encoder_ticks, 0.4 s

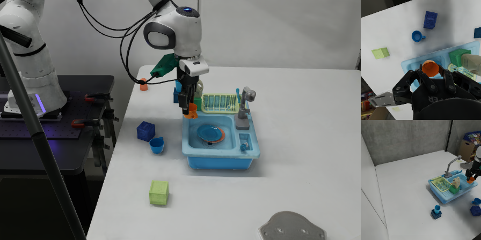R joints 10 23 -18 -128 14 149 0, 541 -77 191, 1 2 -100, 30 95 2, 55. Camera 536 -1041 846, -2 81 -59, 100 2 0
2165,2307,1846,587,2211,3745,2045,55

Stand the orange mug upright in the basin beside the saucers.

2114,2438,1862,778,2215,3677,2012,16
